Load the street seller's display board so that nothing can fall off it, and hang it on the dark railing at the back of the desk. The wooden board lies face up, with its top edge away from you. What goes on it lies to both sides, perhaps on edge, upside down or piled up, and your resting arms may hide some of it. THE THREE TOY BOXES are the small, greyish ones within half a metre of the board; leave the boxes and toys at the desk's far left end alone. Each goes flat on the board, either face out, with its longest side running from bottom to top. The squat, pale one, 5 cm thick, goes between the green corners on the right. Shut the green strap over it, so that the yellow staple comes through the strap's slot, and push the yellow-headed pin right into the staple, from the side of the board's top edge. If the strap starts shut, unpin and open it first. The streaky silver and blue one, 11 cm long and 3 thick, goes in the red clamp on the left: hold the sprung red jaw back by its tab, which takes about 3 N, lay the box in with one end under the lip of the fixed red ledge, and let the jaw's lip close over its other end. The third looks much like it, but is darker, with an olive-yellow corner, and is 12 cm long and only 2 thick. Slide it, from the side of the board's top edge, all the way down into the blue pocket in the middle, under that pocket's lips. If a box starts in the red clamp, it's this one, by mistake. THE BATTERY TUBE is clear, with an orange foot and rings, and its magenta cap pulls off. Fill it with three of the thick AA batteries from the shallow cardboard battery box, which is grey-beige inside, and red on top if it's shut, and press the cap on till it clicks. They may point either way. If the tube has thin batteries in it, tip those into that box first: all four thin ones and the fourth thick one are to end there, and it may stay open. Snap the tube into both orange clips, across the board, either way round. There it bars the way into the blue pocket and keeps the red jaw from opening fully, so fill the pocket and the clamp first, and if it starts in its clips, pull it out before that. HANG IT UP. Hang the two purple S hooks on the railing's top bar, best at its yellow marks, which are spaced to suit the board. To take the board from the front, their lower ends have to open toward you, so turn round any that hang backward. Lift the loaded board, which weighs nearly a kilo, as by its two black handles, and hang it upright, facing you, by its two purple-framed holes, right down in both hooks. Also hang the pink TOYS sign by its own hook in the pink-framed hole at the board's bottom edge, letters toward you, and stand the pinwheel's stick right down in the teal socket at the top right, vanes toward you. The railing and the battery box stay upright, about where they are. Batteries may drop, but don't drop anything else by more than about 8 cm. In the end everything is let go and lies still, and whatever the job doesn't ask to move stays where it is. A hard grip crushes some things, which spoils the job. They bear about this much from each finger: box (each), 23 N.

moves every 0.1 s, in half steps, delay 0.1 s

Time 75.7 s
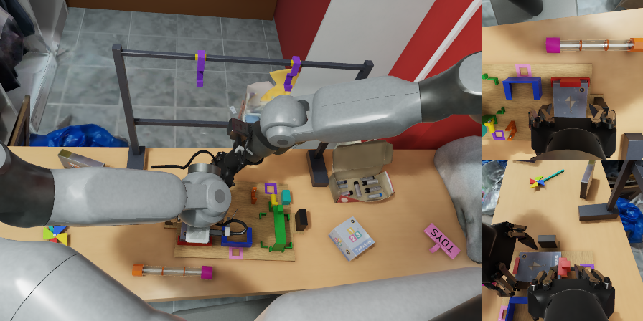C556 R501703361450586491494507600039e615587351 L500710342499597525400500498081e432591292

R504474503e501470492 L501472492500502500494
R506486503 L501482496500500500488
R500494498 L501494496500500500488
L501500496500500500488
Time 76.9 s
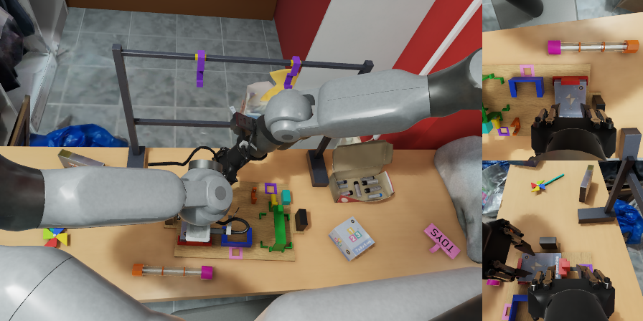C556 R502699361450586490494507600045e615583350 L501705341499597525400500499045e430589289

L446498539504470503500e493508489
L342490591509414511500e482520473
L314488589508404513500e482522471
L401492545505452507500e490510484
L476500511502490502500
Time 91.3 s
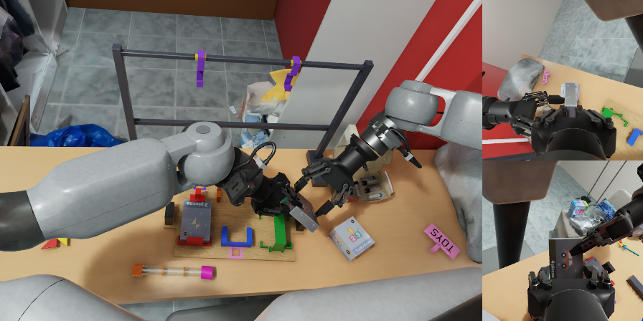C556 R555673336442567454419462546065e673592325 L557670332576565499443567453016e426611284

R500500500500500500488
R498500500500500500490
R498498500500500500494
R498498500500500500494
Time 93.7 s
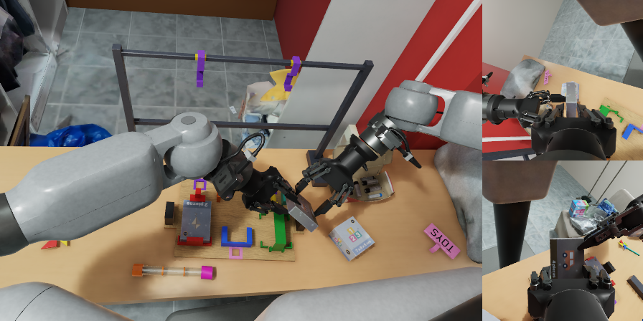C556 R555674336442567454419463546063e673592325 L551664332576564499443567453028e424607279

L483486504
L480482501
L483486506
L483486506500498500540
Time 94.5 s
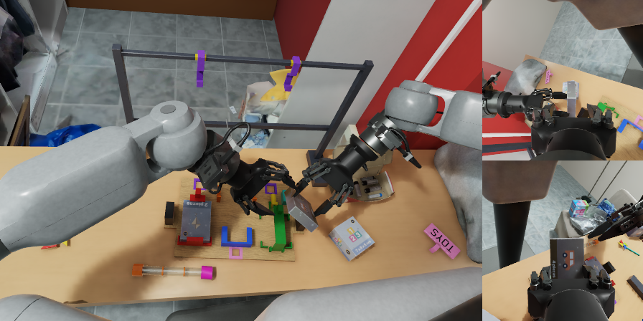C556 R555674336442567454419463546063e673592325 L546659332577564499443567453076e422606273

L496500501500500500507
L495500503
L495500503
hold
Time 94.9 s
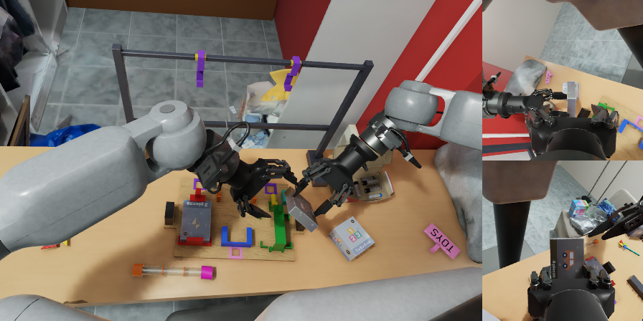C556 R555674336442567454419463546063e673592325 L545659332577564499443567453088e421606272

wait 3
L438520550489474507500e493500475
L286562628463416517500e480504412
L320552602470430512500e484504425
L270562569464420509500e488506412
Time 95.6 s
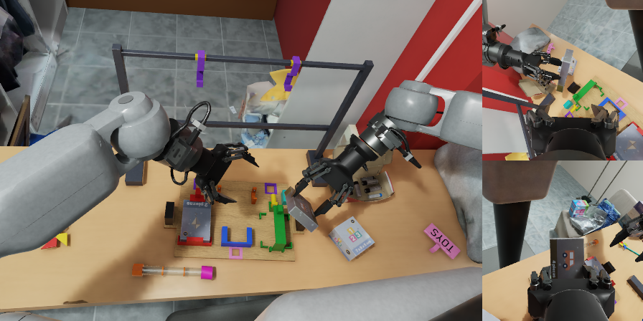C556 R555674336442567454419463546063e673592325 L517667349568571516461554425088e419606261

L269562534457420506500e492506412
L348540521475452503500e496504443
L475510503496492499500
L506504497
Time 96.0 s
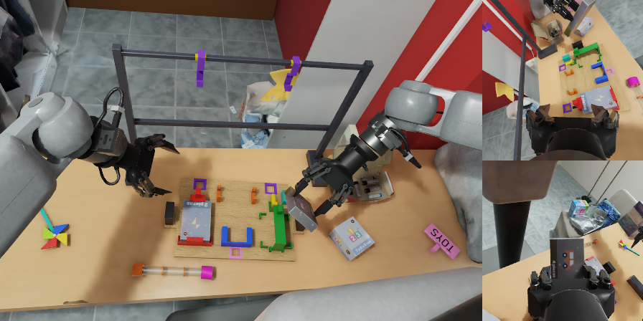C556 R555674336442567454419463546063e673592325 L488674354559577525489538408088e418607250

L505504497
L502504498
L502504498
hold
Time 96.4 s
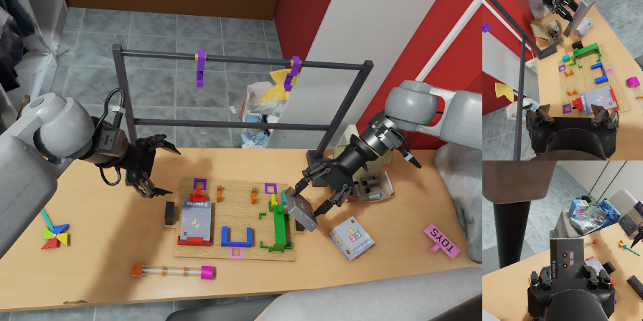C556 R555674336442567454419463546063e672592326 L488674354559577525489538408088e418607250

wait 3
R498508502505494495500e488498511
R493532507519478482500e458496541
R475552517532460472500e417498573
R450554523541450467500e384502591
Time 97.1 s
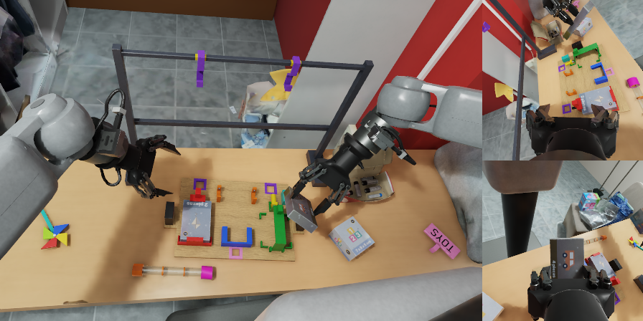C556 R556678338454577455412467533063e667592330 L488674354559577525489538408088e418607250

R427544528542452472500e369510587
R416526521537460481500e379514568
R434512507523474491500e417514543
R464502495508488497500e461508519
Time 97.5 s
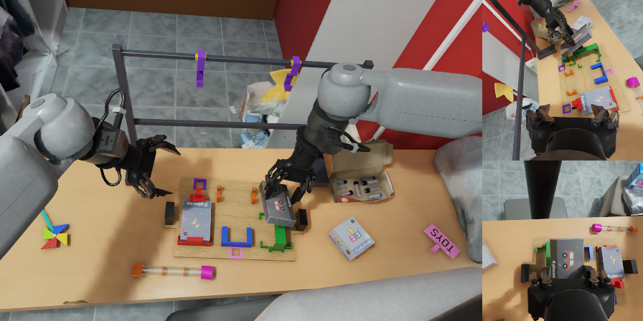C556 R544686344481594471402480498063e647593344 L488674354559577525489538408088e418607250

R490502497
hold
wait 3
R491516509503500496500e483508508
R473554533514504486500e440522524
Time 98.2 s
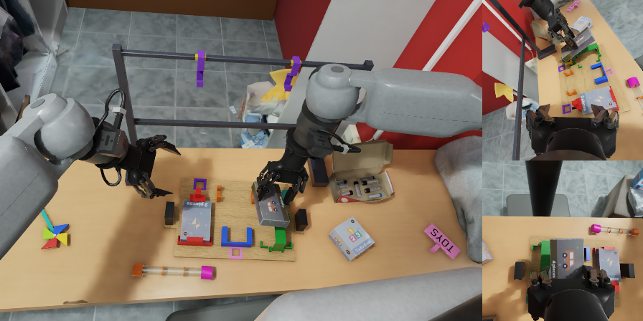C556 R542687344483595473402481495063e641595347 L488674354559577525489538408088e418607250

R449590549528506476500e394540536
R427600542532504476500e368552536
R416586523529502482500e371554524
R435556505519500491500e408540511
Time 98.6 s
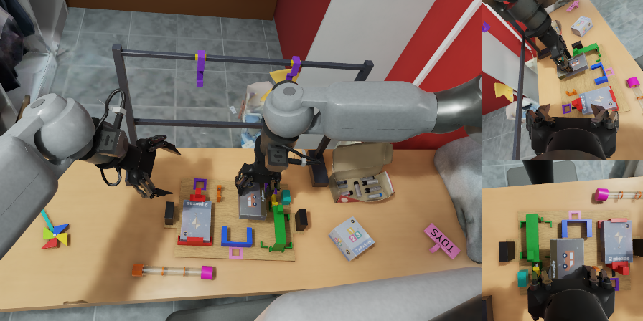C556 R532704356497600494400497499063e624601352 L488674354559577525489538408088e418607250

R465524491506498497500e457518504
R490506497
hold
hold
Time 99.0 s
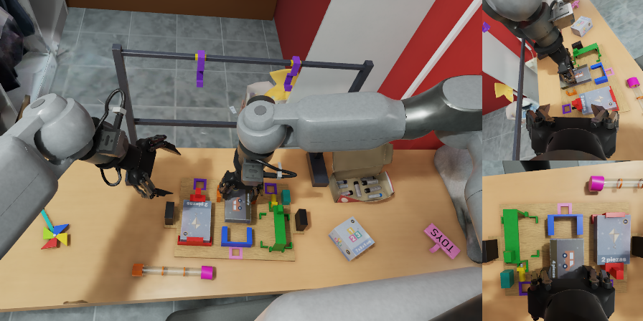C556 R526709356500600500400500499063e614605353 L488674354559577525489538408088e418607250

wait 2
R500508498502498500500
R500516498506496501500
R503522494
R503522494e490488501
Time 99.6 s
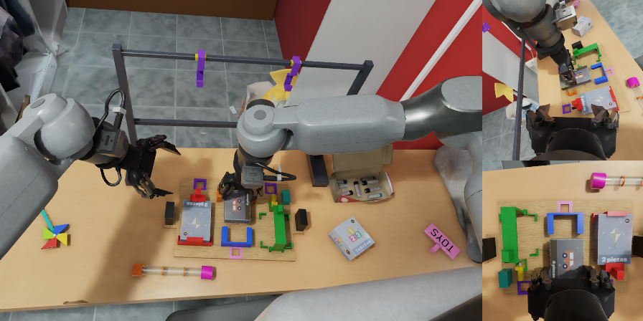C556 R526710356499600502400499497063e614606353 L488674354559577525489538408088e418607250

R500522498e488484500
R503518505
R502518502
R502520502
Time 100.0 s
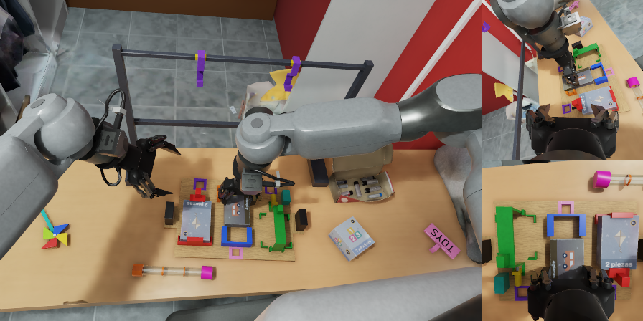C556 R526715356499600503400499497063e612605353 L488674354559577525489538408088e418607250

R502514500498500500514
R502504498498500500506
R500500498
hold
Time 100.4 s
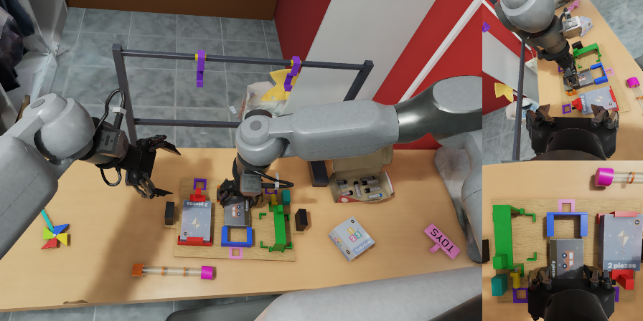C556 R526717356499600502400499497070e612606353 L488674354559577525489538408088e418607250

R500500498500500500488
R500500498500500500494
R501500496500500500488
R499500496500500500489e496490499
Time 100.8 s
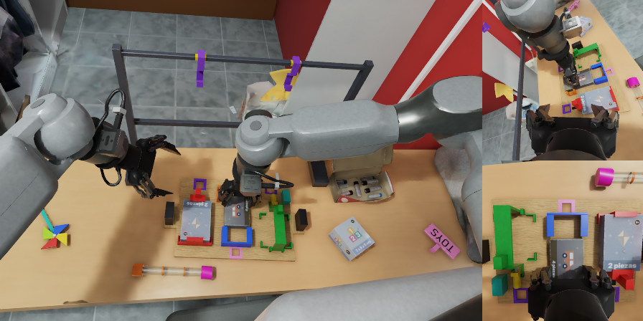C556 R526717356500600502400500497063e612606353 L488674354559577525489538408088e418607250

R500500488500500500491e496490499
R502500482502500500494
R500500486500500500494
R502500488500500500504
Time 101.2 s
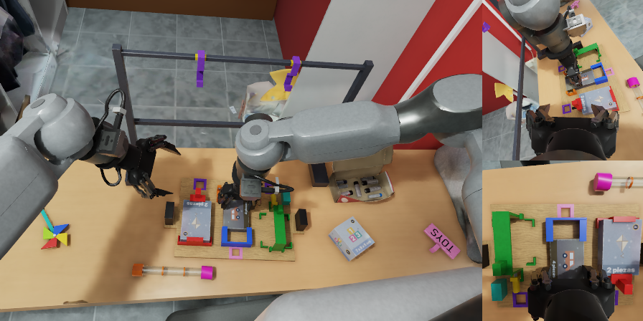C556 R526716353499600502400499497063e611605353 L488674354559577525489538408088e418607250

R502500488
R502500486
R502500488
R502500488
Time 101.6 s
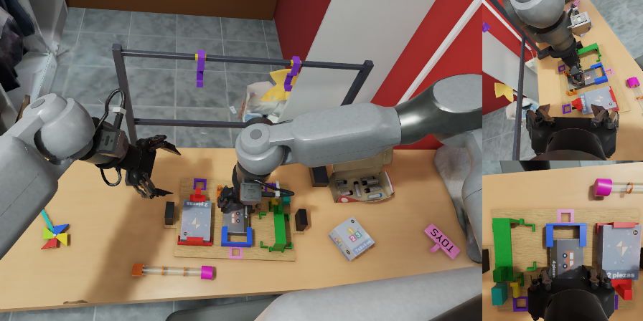C556 R526716350499600502400499497063e611605353 L488674354559577525489538408088e418607250

R502500488
R501500490
R501500490
R501500490
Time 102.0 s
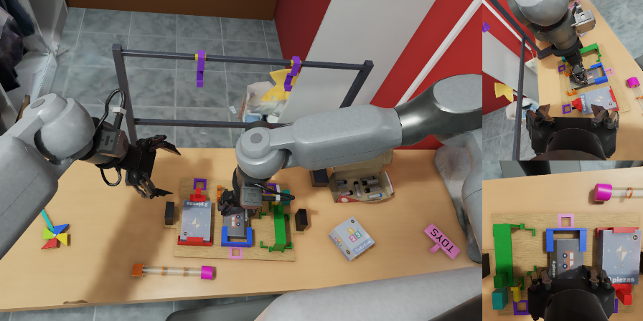C556 R526716348499600502400499497063e611605353 L488674354559577525489538408088e418607250

R501500490
R501502492
R501502492
R501500490
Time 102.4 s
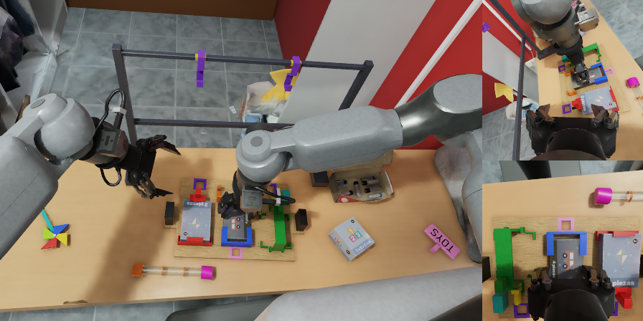C556 R526716347499600502400499497063e611605353 L488674354559577525489538408088e418607250

R499500490
R499502490
R501502490
R501500490
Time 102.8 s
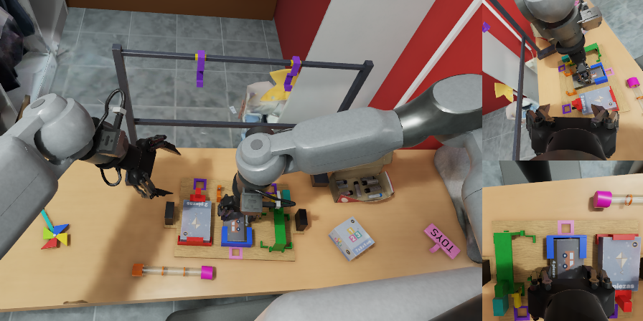C556 R526716345499600502400499497063e611605353 L488674354559577525489538408088e418607250

R501500494
R501502496
R501502496
R501500496
R501500496
R501502496
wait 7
R500500498498500498514
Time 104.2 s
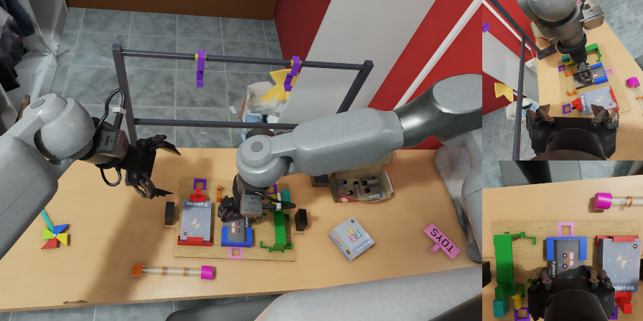C556 R526716344499600503400499497063e611605353 L488674354559577525489538408088e418607250

R500500498498500498510
R499500504502500500506
R501500508
R501498506
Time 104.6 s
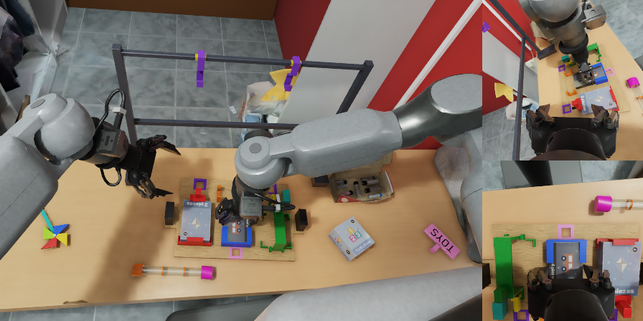C556 R526717343500600502400500497072e611605353 L488674354559577525489538408088e418607250

R501498506
R499488504
R499478504
R498470502
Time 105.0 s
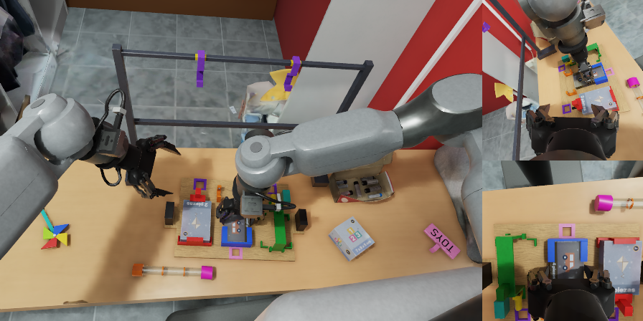C556 R526715344500600502400500497072e611604353 L488674354559577525489538408088e418607250

R498470502
R498470502500500500493
R498470502500500500493
R496480501500500502495
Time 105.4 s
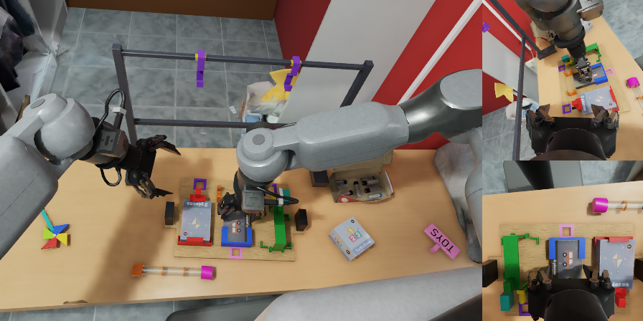C556 R526710344500600502400500497069e612602353 L488674354559577525489538408088e418607250

R498490500e500484498
Re496486499
hold
hold
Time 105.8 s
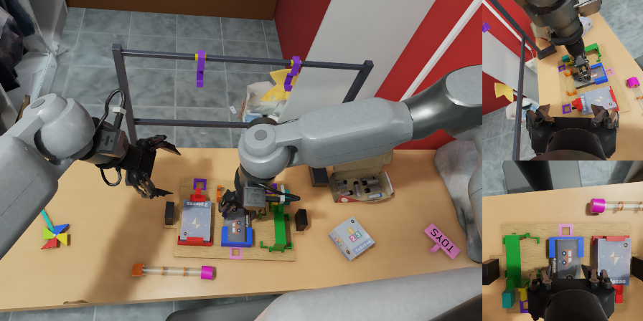C556 R526709344499600502400499498066e612599353 L488674354559577525489538408088e418607250

hold
hold
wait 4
R506496501498504502500e510496499
R524484503491512505500e543490498
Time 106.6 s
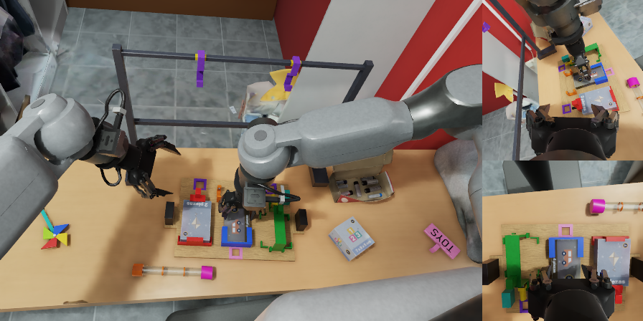C556 R526708343499600501400499498066e615598352 L488674354559577525489538408088e418607250

R547466513482524510500e586484492
R558446518475534519500e624478479
R558426520472540526500e648476464
R554412520472544530500e655480449
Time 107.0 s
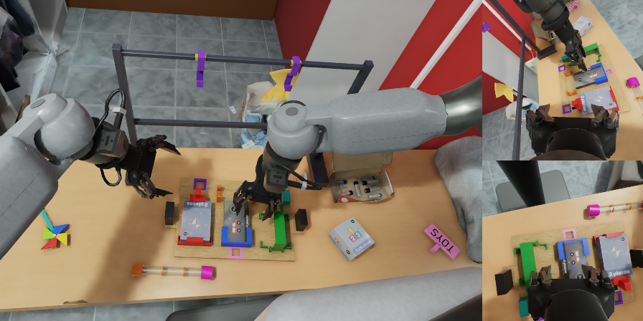C556 R534701343489598486402491515066e630596350 L488674354559577525489538408088e418607250

R544404518473544533500e648486438
R534406517477538533500e628492433
R526420518484530528500e601498439
R518448515491520519500e562500458
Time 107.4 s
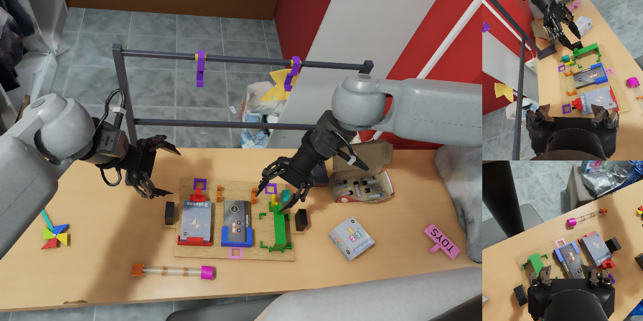C556 R541682344462589474413476544066e655593340 L488674354559577525489538408088e418607250

R509476509497508508500e529500480
R505494505
hold
hold
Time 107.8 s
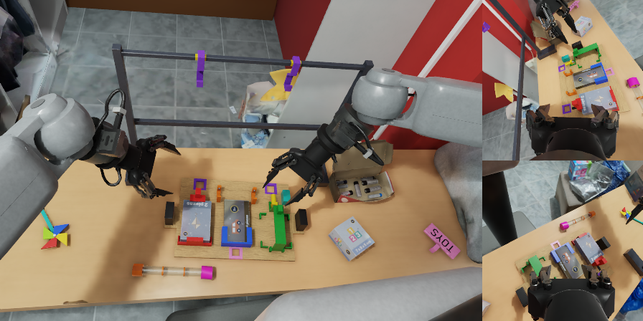C556 R542678345456586475417472549066e662593335 L488674354559577525489538408088e418607250

hold
R506508501495506503500e513510492
R519532497480522511500e540528473
R541560494463542521500e570548447
R569586498452560528500e592560418
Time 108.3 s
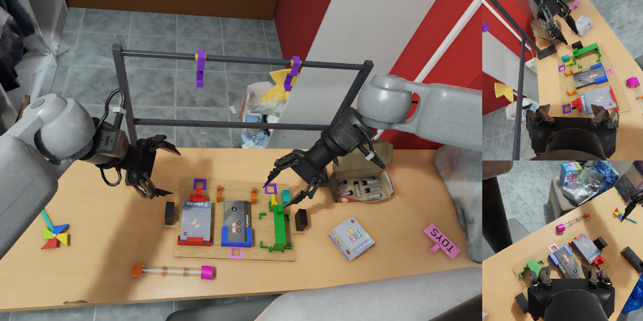C556 R544682345444577471428472564066e669598329 L488674354559577525489538408088e418607250

R592598507447576529500e602562393
R613604512448584525500e596552380
R626602511455582518500e579536380
R618590506464568511500e557520397
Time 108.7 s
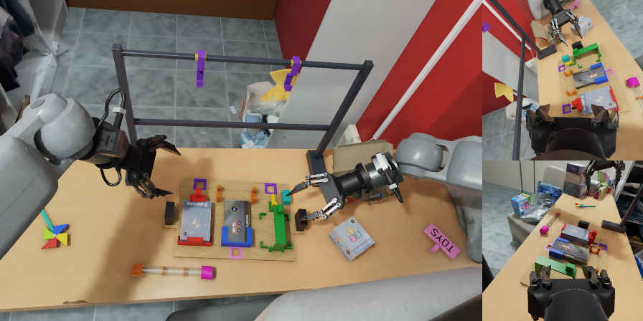C556 R560697348419557484472487595066e684606313 L488674354559577525489538408088e418607250

R583560499477544505500e534510432
R541530496490518501500e515504468
R510506497
hold
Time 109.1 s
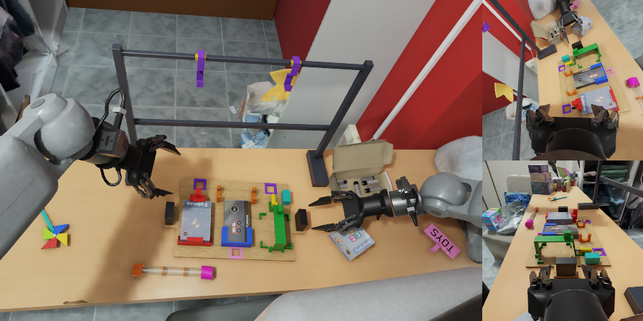C556 R573707349415552499498500600066e691609300 L488674354559577525489538408088e418607251

hold
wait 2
L508506501499504504500e500500514
L530524502500518514500e503498549
L558546504500538528500e509496594
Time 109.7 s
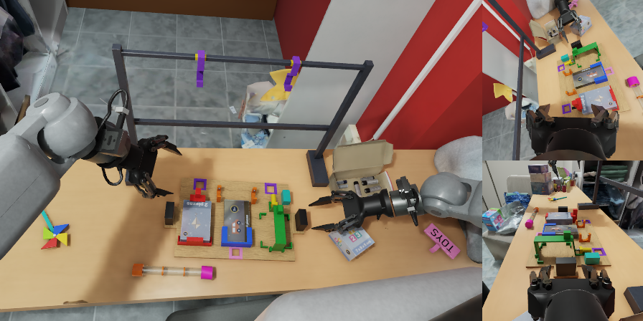C556 R573707349415552499498500600066e691609300 L490676354558578523485538409088e419607254

L582562503501552536500e522498630
L596566507504558541500e538500649
L600562510508560544500e556502651
L601552514513560540500e567504643
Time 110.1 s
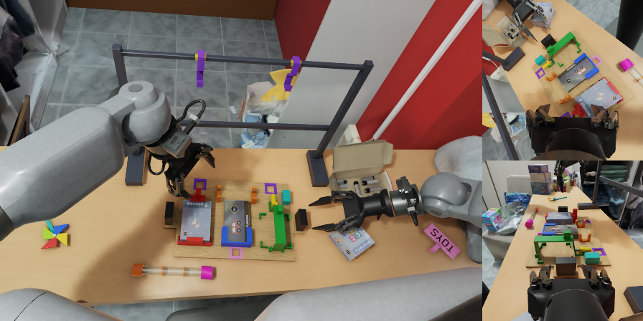C556 R573707349415552499498500600066e691609300 L509689357535593507438529427088e426606282

L593540513515554534500e570506621
L576528509513540526500e562506589
L550516503508524513500e539504552
L518508501503510505500e516502518
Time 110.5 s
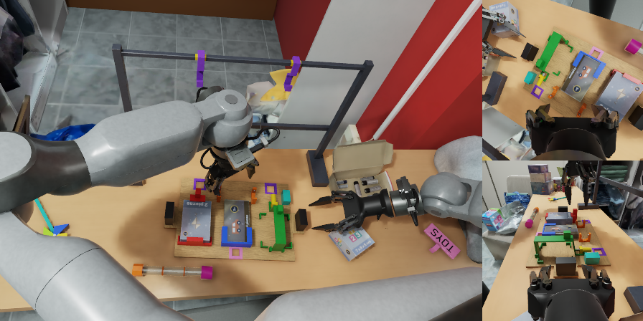C556 R573707349415552499498500600066e691609300 L524695359520598508415521451088e437607302

hold
hold
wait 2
L508510503501504504500e512502514
L533532509506520515500e542508546
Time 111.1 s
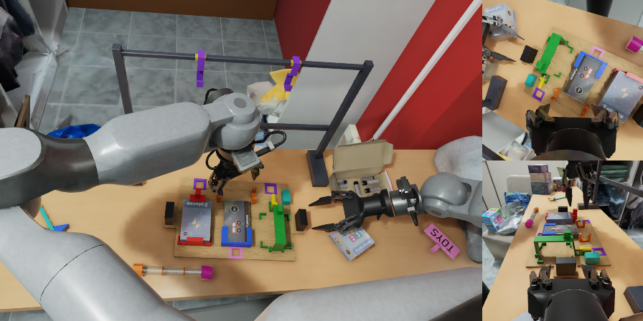C556 R573707349415552499498500600066e691609300 L525696360518598508413520454088e442608307

L567554511515536526500e580518578
L595562511520548529500e607526590
L608558507522550527500e618528583
L602544504521542521500e608524566
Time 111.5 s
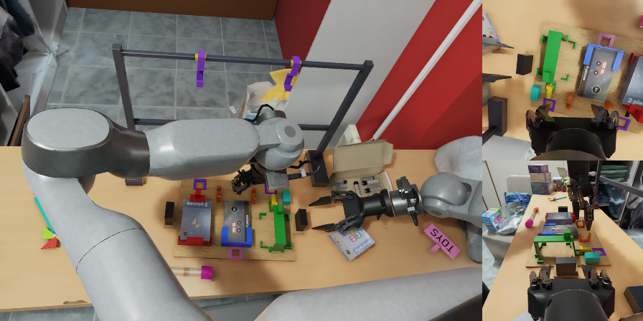C556 R573707349415552499498500600066e691609300 L543707363502598521401505487088e457611320

L571526500514526512500e573516539
L524510501505510507500e528506514
hold
L497500504
